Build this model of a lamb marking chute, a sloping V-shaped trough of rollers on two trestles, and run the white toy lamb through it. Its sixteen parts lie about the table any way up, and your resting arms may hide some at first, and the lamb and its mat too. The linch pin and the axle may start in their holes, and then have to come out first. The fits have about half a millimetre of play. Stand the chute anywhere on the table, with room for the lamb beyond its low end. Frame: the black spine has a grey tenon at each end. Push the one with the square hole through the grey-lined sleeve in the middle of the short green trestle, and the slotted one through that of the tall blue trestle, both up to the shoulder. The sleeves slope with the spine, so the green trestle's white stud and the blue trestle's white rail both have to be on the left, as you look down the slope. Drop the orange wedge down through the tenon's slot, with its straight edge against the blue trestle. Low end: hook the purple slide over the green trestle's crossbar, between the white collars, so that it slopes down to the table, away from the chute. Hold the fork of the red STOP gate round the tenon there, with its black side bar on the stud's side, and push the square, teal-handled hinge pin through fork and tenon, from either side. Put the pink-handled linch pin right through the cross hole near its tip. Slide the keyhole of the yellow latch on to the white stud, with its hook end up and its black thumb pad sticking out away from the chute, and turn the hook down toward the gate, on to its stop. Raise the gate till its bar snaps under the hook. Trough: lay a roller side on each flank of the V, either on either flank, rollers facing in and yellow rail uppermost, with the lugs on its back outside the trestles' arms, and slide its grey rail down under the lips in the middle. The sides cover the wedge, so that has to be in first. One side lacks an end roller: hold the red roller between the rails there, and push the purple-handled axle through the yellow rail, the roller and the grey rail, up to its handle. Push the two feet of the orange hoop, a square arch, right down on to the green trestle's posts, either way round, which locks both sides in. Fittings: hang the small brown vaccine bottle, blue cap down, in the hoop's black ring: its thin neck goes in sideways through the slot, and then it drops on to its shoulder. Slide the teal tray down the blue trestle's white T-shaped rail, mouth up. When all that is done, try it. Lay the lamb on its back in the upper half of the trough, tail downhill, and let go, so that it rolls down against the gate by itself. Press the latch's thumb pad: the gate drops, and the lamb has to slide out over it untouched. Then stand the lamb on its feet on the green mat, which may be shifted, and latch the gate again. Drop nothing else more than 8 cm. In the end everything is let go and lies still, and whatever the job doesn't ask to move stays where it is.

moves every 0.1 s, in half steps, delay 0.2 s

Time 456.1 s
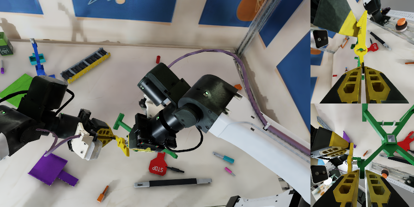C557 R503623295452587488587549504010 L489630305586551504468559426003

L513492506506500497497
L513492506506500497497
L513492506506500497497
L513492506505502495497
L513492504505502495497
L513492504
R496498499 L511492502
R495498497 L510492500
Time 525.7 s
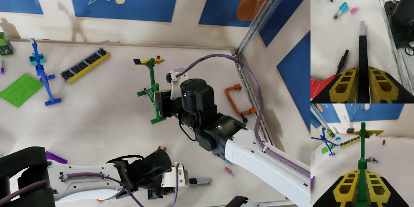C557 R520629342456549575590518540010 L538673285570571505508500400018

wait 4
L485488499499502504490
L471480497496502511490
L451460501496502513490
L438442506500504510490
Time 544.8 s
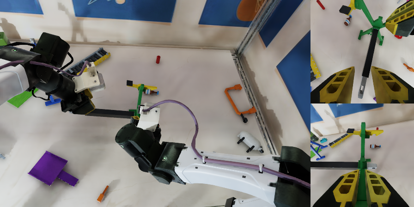C557 R506647329486548587598518506010 L467638337549585520541498409034

L441470544510438508500
L441470544510436508500
L439468544512436510500
L439466544512436510500
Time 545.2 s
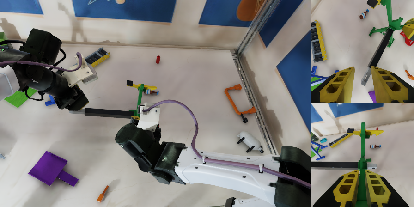C557 R506647329486548587598518506010 L460636340538587530564499423034

L437466545514436510500
L437464543514436510500
L435458545514436510500
L435454545516436511500
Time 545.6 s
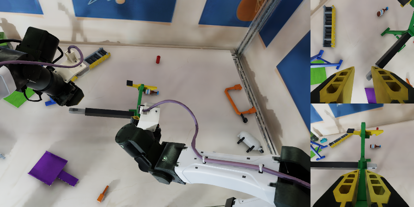C557 R506647329486548587598518506010 L454636343524590537582501443034

L438448547518436511500
L435452543514436511500
L434458539512436512500
L434464537509436513500
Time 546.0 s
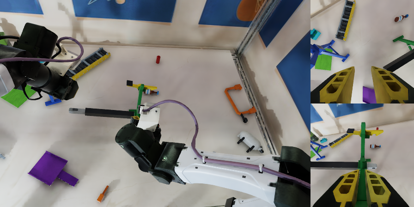C557 R506647329486548587598518506010 L446632347508589545595506470034

L431474534507436515500
L431478532505436515500
L428478530505434515500
L429476532507434515500
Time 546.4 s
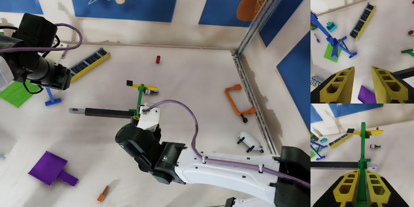C557 R506647329486548587598518506010 L441629350495589546599510493034

L426478530507436515500
L428482536507440515500
L433486542509446513500
L446488535509458513500
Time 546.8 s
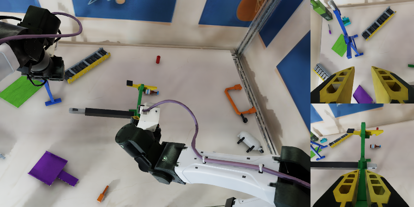C557 R506647329486548587598518506010 L434627354480588543597513520034

L452498528506470511500
L457502522506478511500
L460502526506482511500
L465504527506486511500
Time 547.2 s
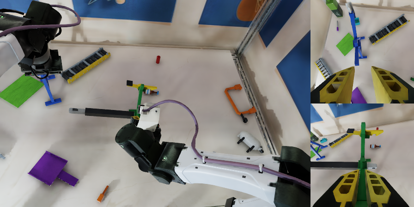C557 R506647329486548587598518506010 L430629357473588540593513533034

L467502529506488511500
L469498530508488511500
L468496533510488510500
L468496533510488510500
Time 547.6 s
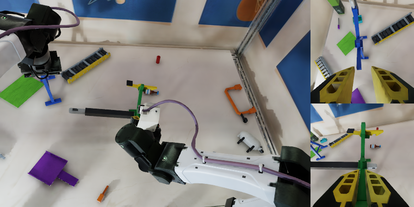C557 R506647329486548587598518506010 L428632358471589537592515536034

L472492532512490510500
L475488531512492510500
L477484529512492510500
L477484527512492510500
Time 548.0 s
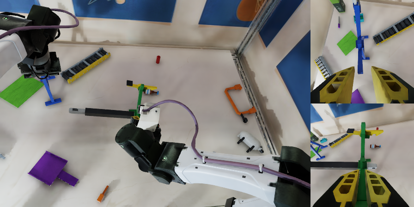C557 R506647329486548587598518506010 L427633359471589536592515537034

L477484527512492510500
L477484527512492510500
L480486524510494508500
L487490517507496507500
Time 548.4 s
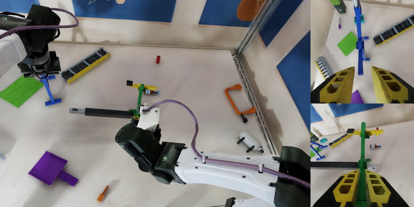C557 R506647329486548587598518506010 L426632360469587537591516538034

L494494509505498505500
L496498503
hold
hold
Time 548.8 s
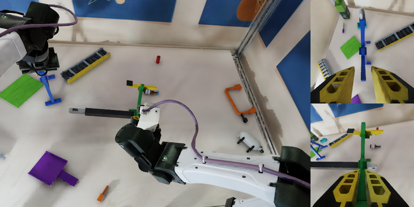C557 R506647329486548587598518506010 L424631362465585540590518541034

L504504497
L504504497
L504504497
L504504497
L504504497
L504504497
L501504496
L496516503
L496528509500502498500
L494534513
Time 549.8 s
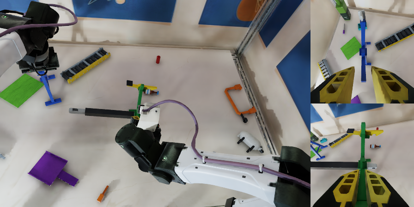C557 R506647329486548587598518506010 L424631363465585540590518541034

L494526513
L492522514
L494522509
L493526507
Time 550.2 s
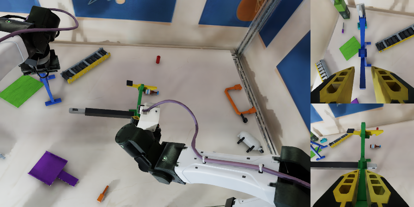C557 R506647329486548587598518506010 L423634364465584541589517542034

L493528507
L493524507
L495524507496504499500
L495524505496504499500
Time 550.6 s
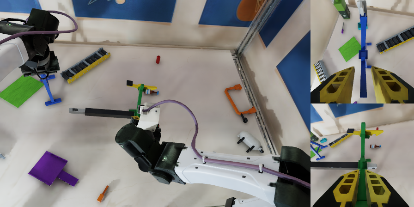C557 R506647329486548587598518506010 L422637365464584541589517542034

L497520505495504497500
L498516502495504497500
L498512502495506497500
L502510502497506496500
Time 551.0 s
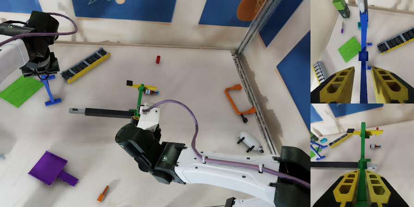C557 R506647329486548587598518506010 L421639365464584540589518543034

L502510502497506496500
L502510502497504496500
L502508500
L502506500
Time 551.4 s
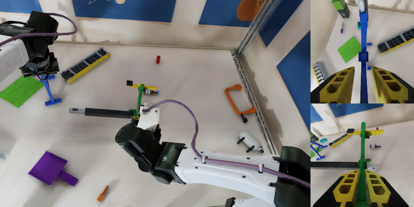C557 R506647329486548587598518506010 L421639365465585540589517541034

L502504500
hold
hold
hold
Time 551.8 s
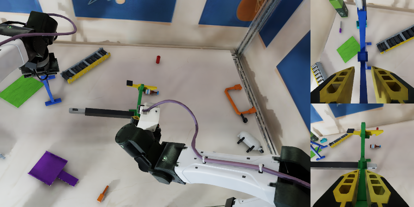C557 R506647329486548587598518506010 L421640365466585540590517540034

L498502500500500502466
L498502500500500502466
L498500500500500502488
L500500500500500500491
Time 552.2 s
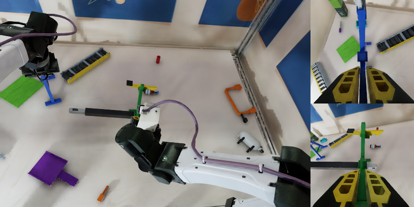C557 R506647329486548587598518506010 L421640365466585540590517540010

L500500500500500500491
L500500500500500500491
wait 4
L499484494496500501491
L500466490494502501491
L516452468496510501491
L533438449500516498491
L538434434504520497491
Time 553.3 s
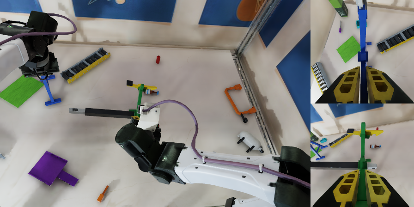C557 R506647329486548587598518506010 L421640365467586538590518539010

L544428422504520497491
L544424430509520496491
L542426441514518497491
L542442433514520497491
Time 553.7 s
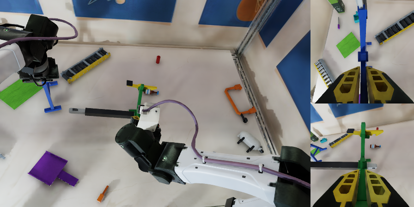C557 R506647329486548587598518506010 L426636356471587539593518531010

L547452426513522495491
L550458423515522495491
L538454454517516495491
L536462465519514494491
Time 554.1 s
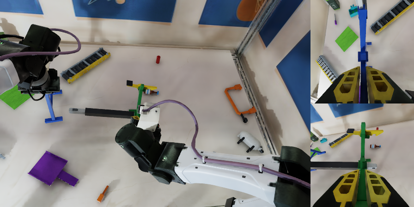C557 R506647329486548587598518506010 L432636342475588540596518521010

L534476465519514494491
L535484459517514495491
L534480463517512493491
L534474475519510492491
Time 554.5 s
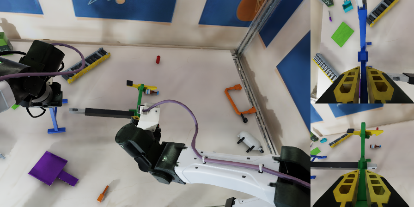C557 R506647329486548587598518506010 L436639333478588541598518513010

L534480475517510493491
L532482474515508493491
L528484474511506494491
L524486475509506494491
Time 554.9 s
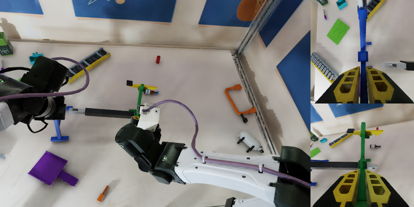C557 R506647329486548587598518506010 L440640329481587546598517508010

L519488480507504495491
L521488484505502495491
L524488487503502493491
L528488488501502494491
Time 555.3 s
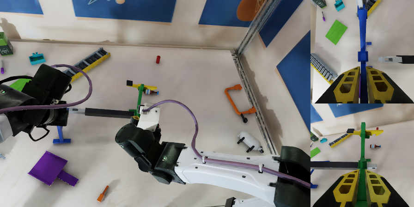C557 R506647329486548587598518506010 L442640327482586548598517506010

L527490491
L527490491
L521490492
L517490493
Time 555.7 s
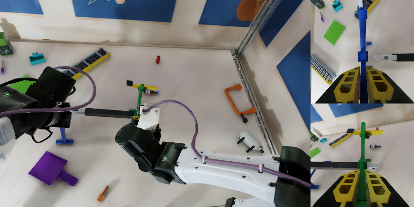C557 R506647329486548587598518506010 L444640326483585549598517505010

L515490493
L515490493
L515490493
L513490495
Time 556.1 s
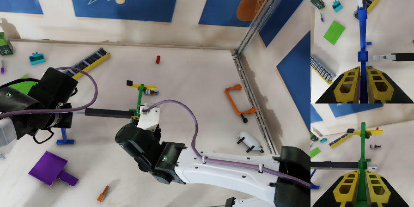C557 R506647329486548587598518506010 L445640326483585549598517505010

L509490496
L506490499
L502492500
L500492502
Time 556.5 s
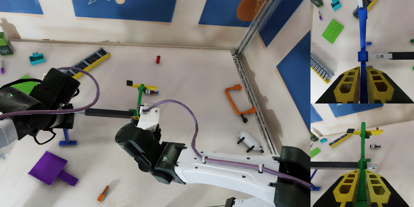C557 R506647329486548587598518506010 L446640325485586548599514506010

L498494502
L499494504
L497494505
L497494505
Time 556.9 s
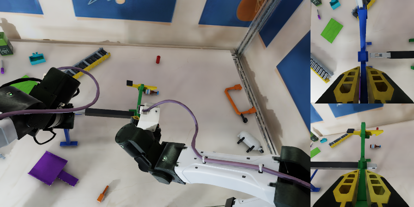C557 R506647329486548587598518506010 L447639325485587548599514506010

L497494505
L497494505
L499494504
L499494504
L499494504
L498496502
L496498503
L496498503
L496498503
L500498502
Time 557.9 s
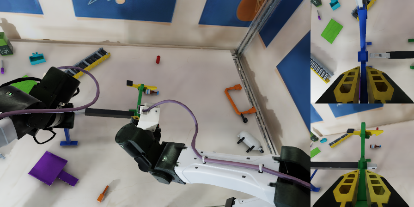C557 R506647329486548587598518506010 L447639325485586548599514505010

L501498504504498501491
L501498506
L503496506506496501491
L505498505
L507498505
L507498505504496499491
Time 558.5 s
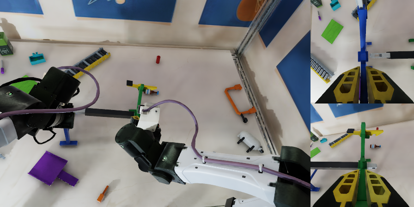C557 R506647329486548587598518506010 L447639325485586548599515505010

L507500505
L507500505
L507500505
L507500507
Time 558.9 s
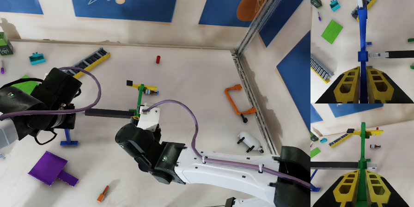C557 R506647329486548587598518506010 L448639325485586549599515504010

L507502507
L509502506
L511504506
L514504508
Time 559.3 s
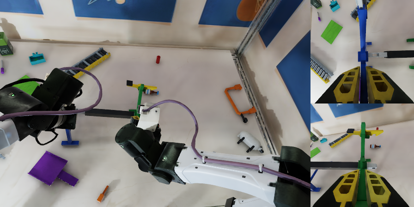C557 R506647329486548587598518506010 L448639325485586549599514504010

L516504507500498500491
L515504505
L515506503
L515506501
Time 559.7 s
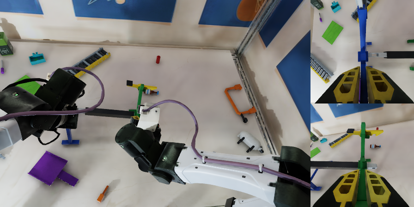C557 R506647329486548587598518506010 L449639326483585550599516506010

L515506501
L515506501
L515506501
L515504501
L513504502
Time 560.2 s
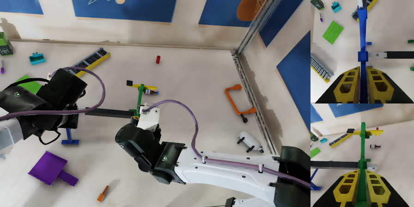C557 R506647329486548587598518506010 L449639326482585550598517506010

L512504500
L512504500499502494491
L512504500
L510504500
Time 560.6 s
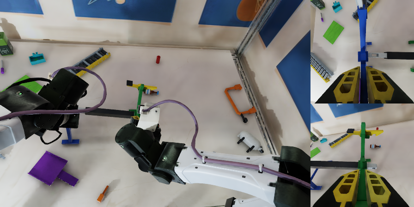C557 R506647329486548587598518506010 L449639326482585550598517508010

L510502500
L510502500
L508502500
L508502500
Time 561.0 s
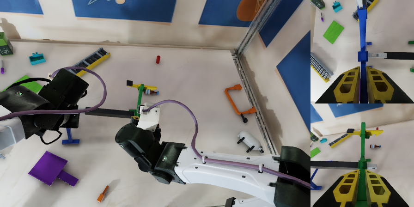C557 R506647329486548587598518506010 L449639326482585550598516508010

L508502500
L508502500
L508502500
L508502500
L508502500
L508502500
L502500502
L496498503500502500491
L494498503
L490500502500504498491
L484500501
L484500499501504496491
L483500497
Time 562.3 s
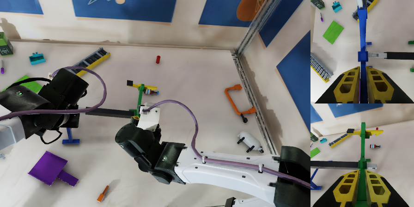C557 R506647329487548587598518505010 L449639326483585549599516507010

L483500495
L483498495
L462496493502494510491
L460496493502492512491
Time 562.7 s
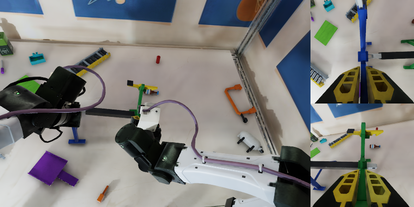C557 R506647329487548587598518505010 L452640327490586549600510502010

L460496493502492512491
L462496493502490510491
L466496492502492510491
L469496496502492510491
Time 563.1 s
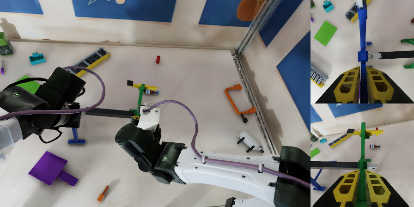C557 R506647329487548587598518505010 L452640326491586550600510501010

L471496497502492510491
L473496499500492510491
L477496498500494510491
L479496498500494510491
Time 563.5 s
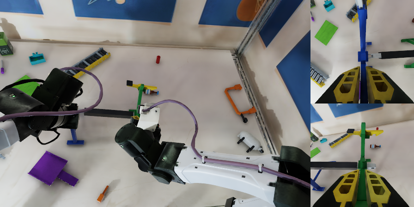C557 R505647329486548587598518506010 L451640326491586550600509502010

L482496499502494508491
L492496500
L506498499
L512500500
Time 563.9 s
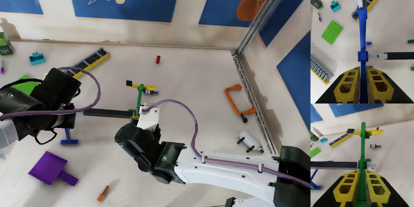C557 R505647329486548587598518506010 L446639326484585550599515506010

L512500500
L512500500
L510500500
L508500500
L508500500
L508500500
L506500501
L504500501
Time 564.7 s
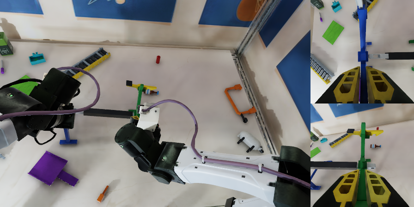C557 R505647329486548587598518506010 L447639326485585550599515505010

L504500501
L502498502
hold
hold
